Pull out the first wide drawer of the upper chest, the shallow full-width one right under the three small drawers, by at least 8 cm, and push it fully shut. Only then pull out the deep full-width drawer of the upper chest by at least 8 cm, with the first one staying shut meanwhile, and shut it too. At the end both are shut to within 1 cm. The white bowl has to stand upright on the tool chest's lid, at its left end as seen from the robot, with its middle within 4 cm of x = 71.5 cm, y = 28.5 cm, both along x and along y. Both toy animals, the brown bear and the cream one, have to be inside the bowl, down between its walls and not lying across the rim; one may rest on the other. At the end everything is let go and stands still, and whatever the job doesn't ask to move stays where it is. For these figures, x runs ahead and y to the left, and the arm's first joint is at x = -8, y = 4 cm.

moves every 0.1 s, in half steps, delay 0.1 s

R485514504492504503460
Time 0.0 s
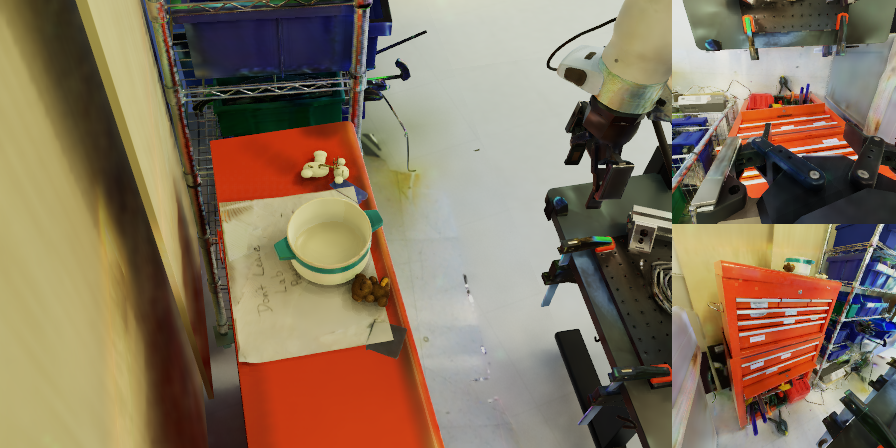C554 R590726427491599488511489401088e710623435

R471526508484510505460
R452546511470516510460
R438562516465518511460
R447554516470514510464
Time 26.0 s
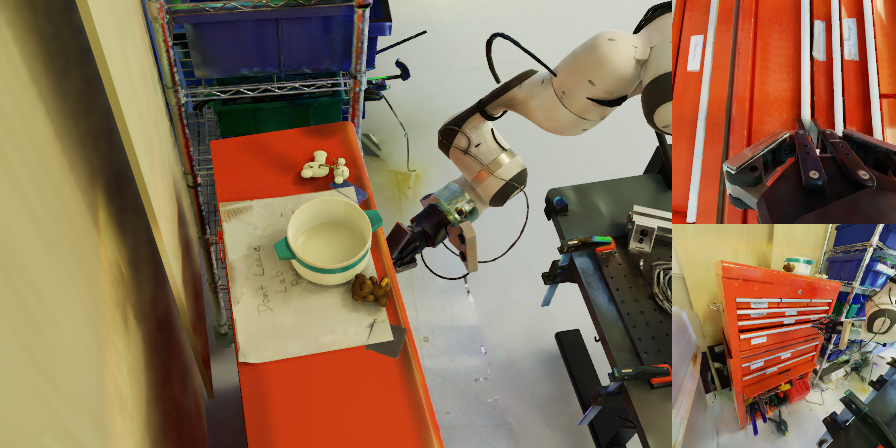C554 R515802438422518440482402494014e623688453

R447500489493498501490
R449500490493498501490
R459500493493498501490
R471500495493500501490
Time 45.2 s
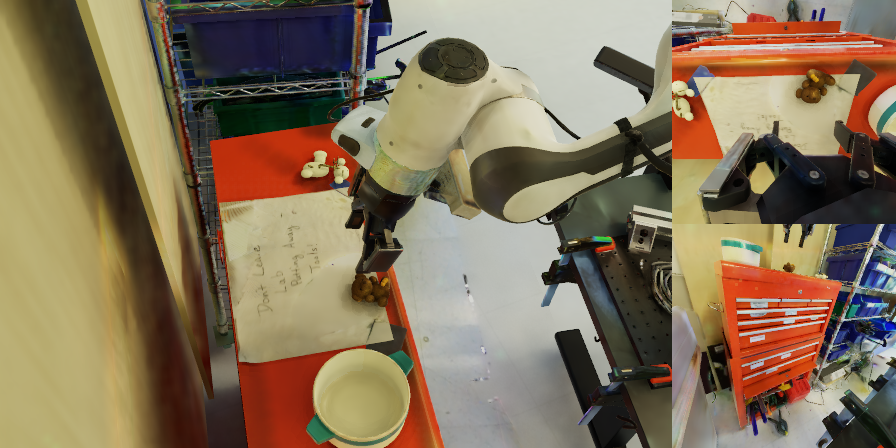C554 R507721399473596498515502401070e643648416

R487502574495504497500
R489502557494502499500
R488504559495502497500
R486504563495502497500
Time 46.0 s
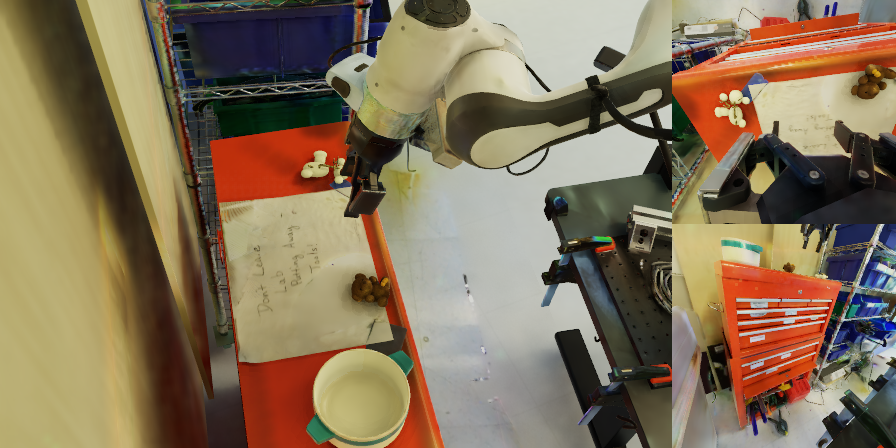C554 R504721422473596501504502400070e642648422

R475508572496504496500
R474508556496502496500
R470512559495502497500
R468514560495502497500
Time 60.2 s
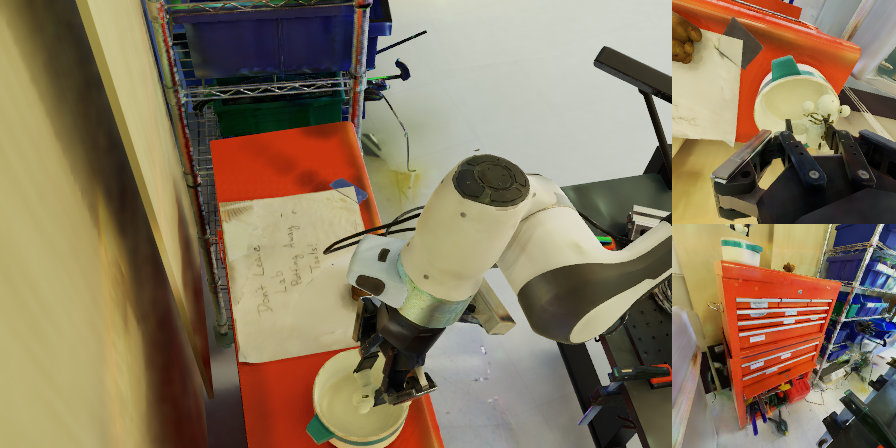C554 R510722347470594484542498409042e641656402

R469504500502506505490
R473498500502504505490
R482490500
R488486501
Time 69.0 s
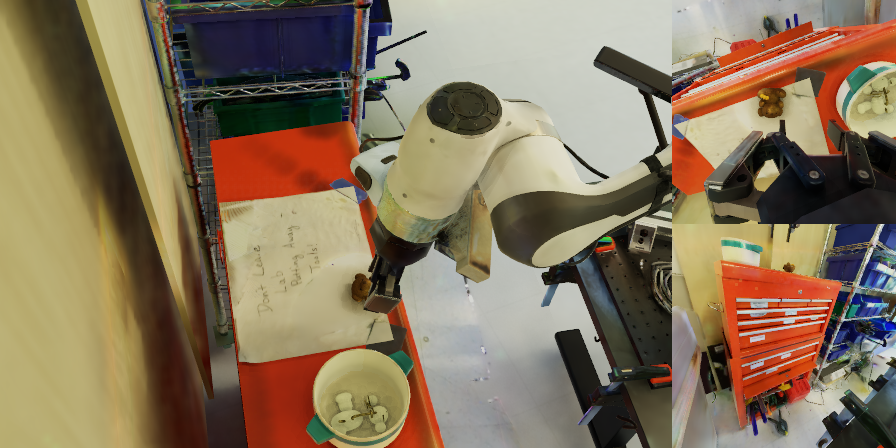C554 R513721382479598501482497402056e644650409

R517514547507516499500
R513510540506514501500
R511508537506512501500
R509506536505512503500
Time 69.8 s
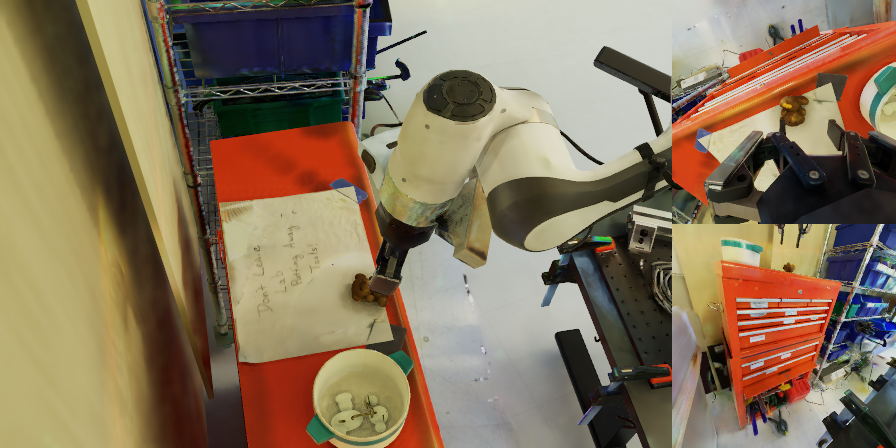C554 R516724390483598503475498403056e645648410

R500502518506506505500
R496500516506506505500
R496500516506506505500
R496500516506506505500
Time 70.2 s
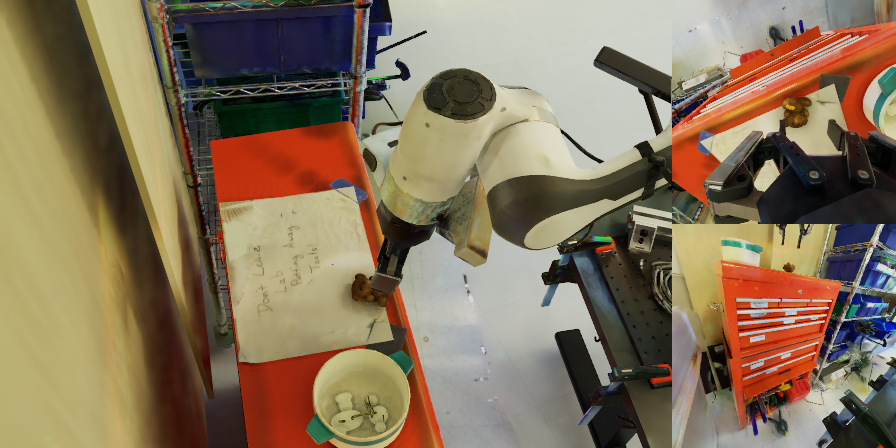C554 R516724391482598503474499403056e646647411

R496500512504506504500
R499500506503504504500
hold
hold
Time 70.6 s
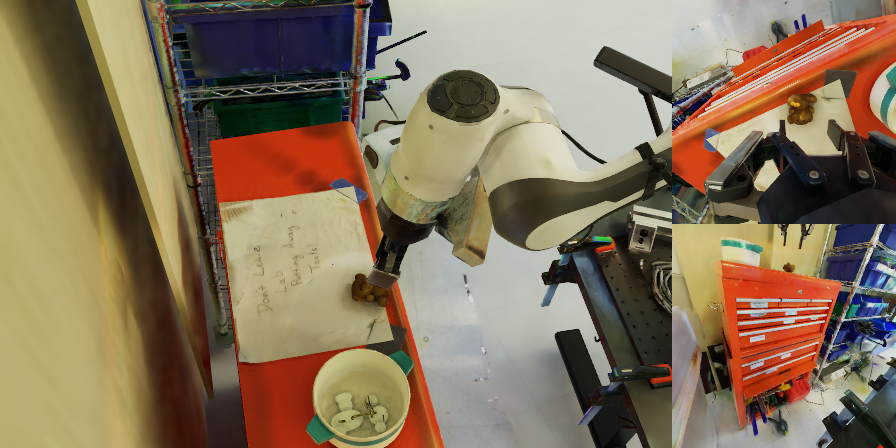C554 R516724392481598505472500404056e646647411

hold
hold
hold
hold
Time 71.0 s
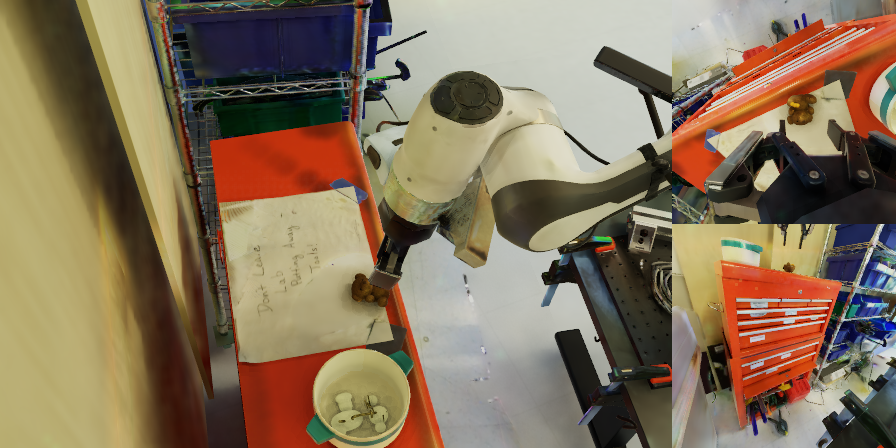C554 R516724392480598506472500404056e647646411

R495516502500498500511
R493530501500498500511
R488550501500498500509
R486560502
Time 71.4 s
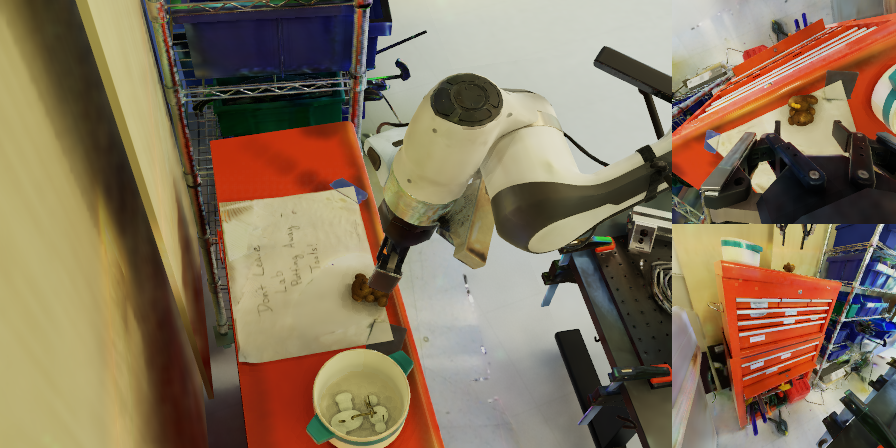C554 R516726393480598506472500404067e646647410

R482560500
R481556497
R479550496500496500500
R479542496
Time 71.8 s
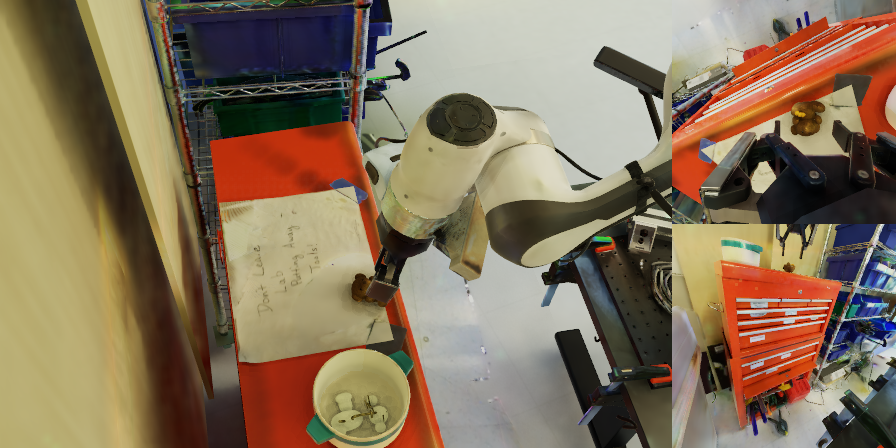C554 R515734393480598507472501404067e645648410

R482536495
R482528495
R484526496
R484526496
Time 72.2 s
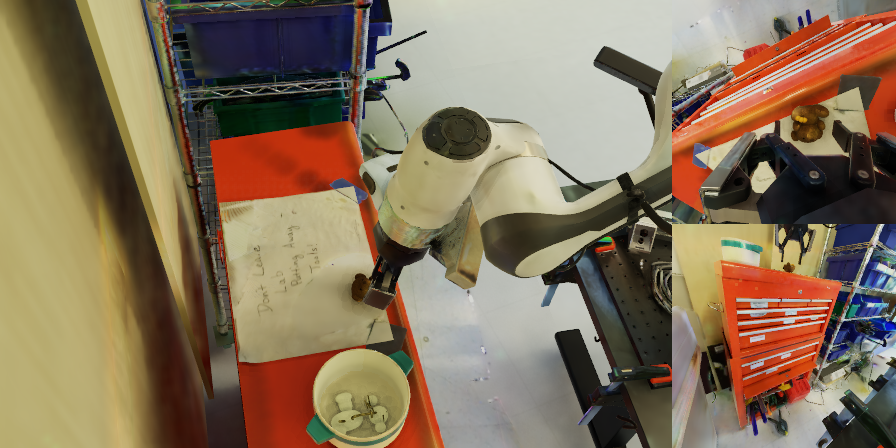C554 R515737393480598507472501404067e644649409

R484528496
R484528496
R484524496
R484520496496496500500
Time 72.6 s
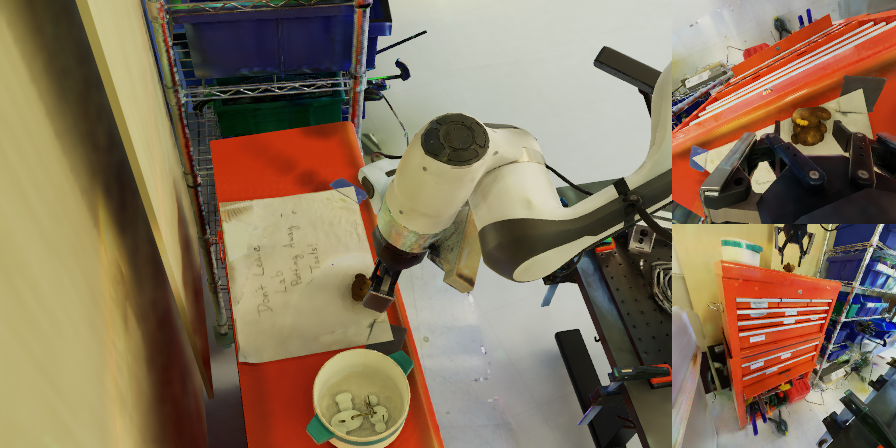C554 R514739393480598508472502404067e643650409

R484514496496496500500
R486512497496496500500
R487512495496496498500
R487512495495496497500
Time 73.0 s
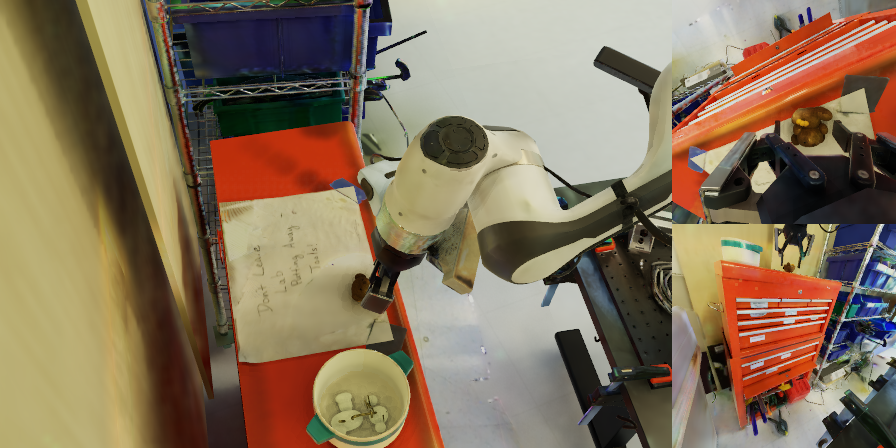C554 R514740393480598508472502404067e643650409

R488512494496496498500
R488508494
R488502494
R492498494
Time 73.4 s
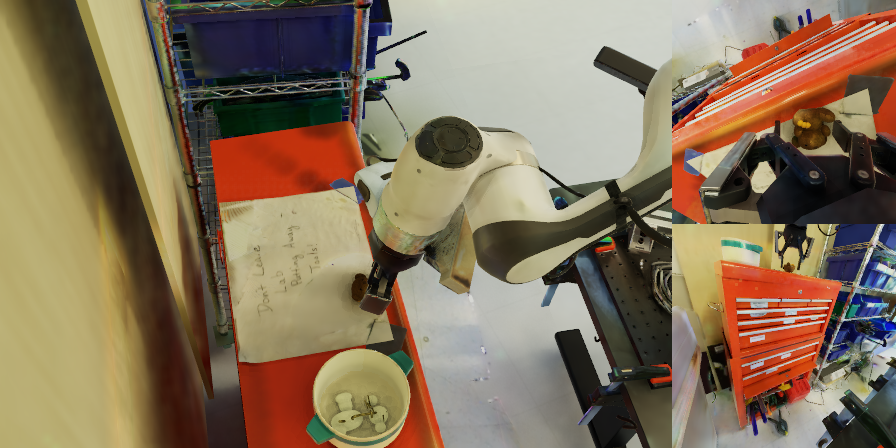C554 R513742393480598506474501404067e642651409

R496498496
hold
R504498500
R506500501
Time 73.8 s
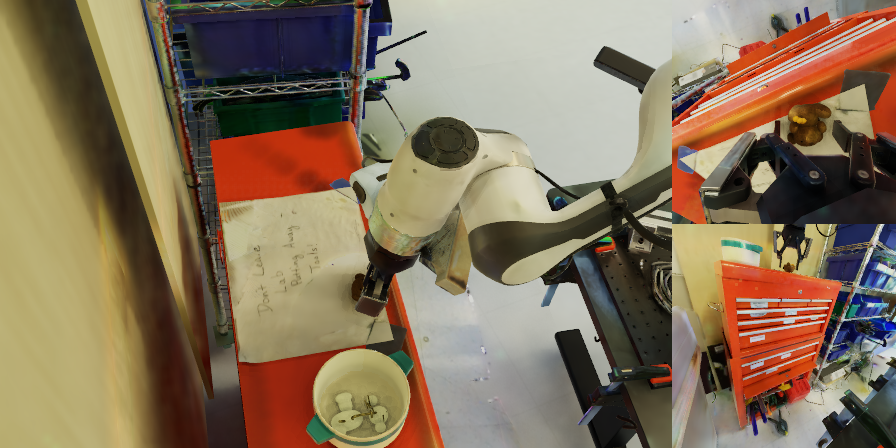C554 R512741393479598505474500403067e641652409

R506500501
R506500501
R506500501
R506500501
R504498502
hold
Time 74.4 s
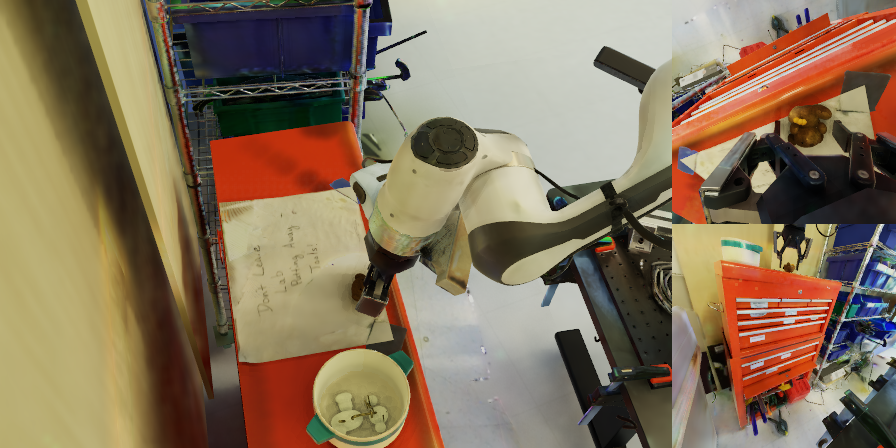C554 R512742393480598506474500403067e641652409

hold
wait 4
R502498501500500500460
R502498501500500500460
R502498501500500500460
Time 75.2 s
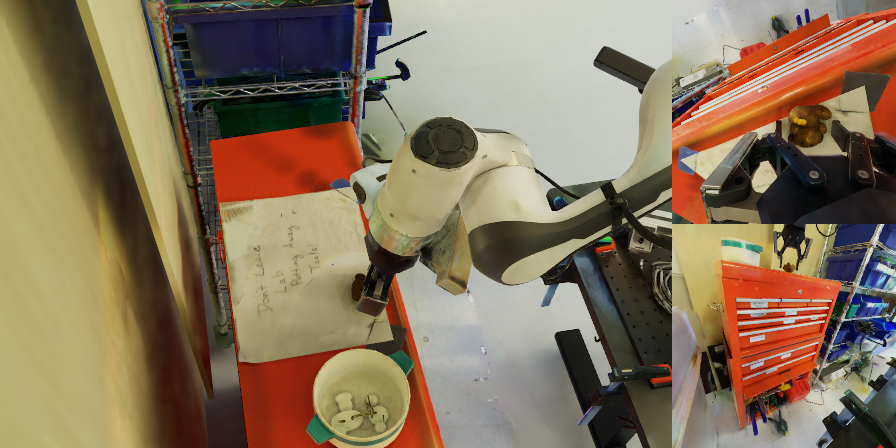C554 R512741393480598506474500403055e641652409

R502498501500500500460
R502498501500500500460
R502500501500500500463
R502500501500500500463
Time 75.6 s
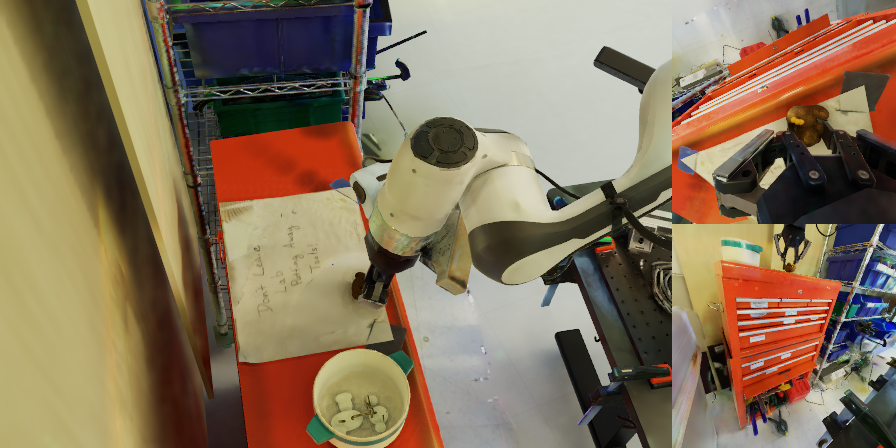C554 R512741393480598506474500403037e641652409

R502500501500500500464
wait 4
R504476496
R506454492500496500490
R509418482499492502490
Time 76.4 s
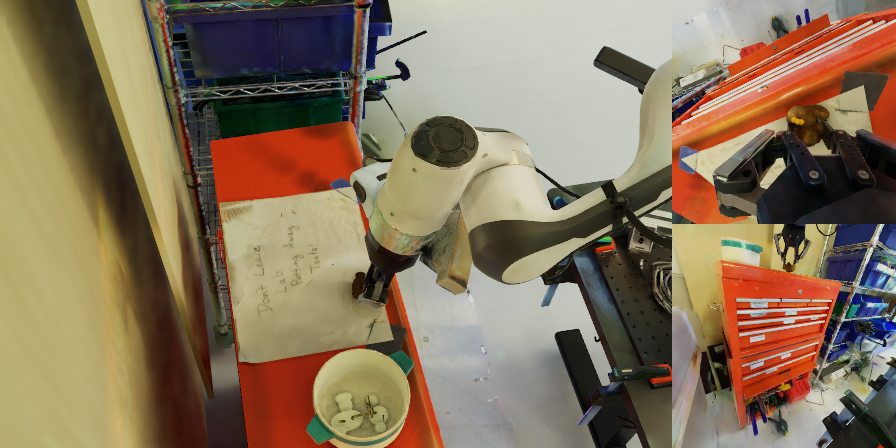C554 R512740393480598505474500403037e642651409

R509390473499490502490
R506386452500480504490
R501394436501470507490
R492432422503460508490
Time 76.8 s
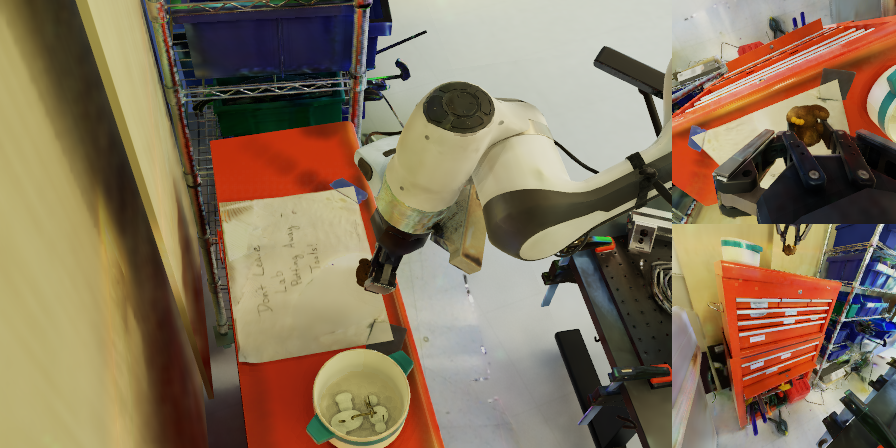C554 R514723387478598502482498402037e645648410

R484468416504456511490
R478494415504454511490
R471508416505452512490
R461510413504452515490
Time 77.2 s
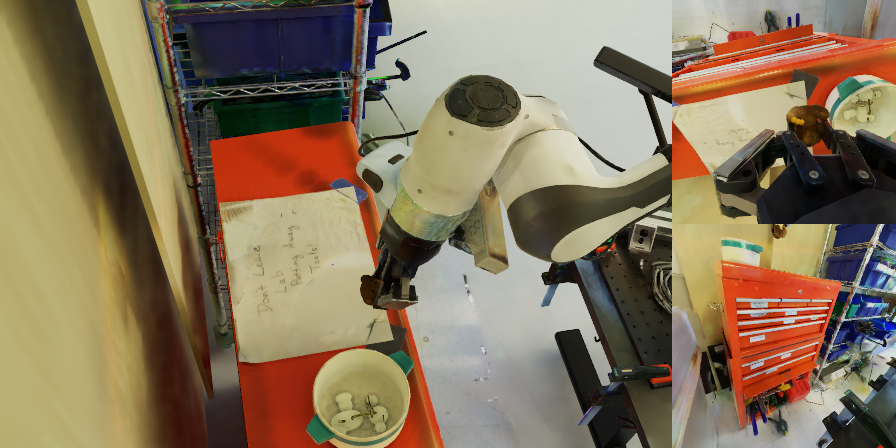C554 R515717375476597496505497400037e646647409

R453510411503452517490
R449514414501454516490
R450516421499460515490
R451516433500466513490
